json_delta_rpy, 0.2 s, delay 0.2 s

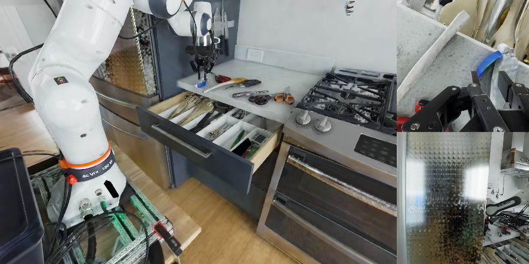R 672 231 52, 0 1 -100, -50 87 1, 30. Camera -57 -517 426, 55 60 -58, 73 -69 -2

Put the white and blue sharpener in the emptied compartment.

{"arm": {"position": {"x": 1.8, "y": 4.2, "z": 0.1}, "rotation": {"roll": 0.1, "pitch": 0.2, "yaw": 0.3}}}
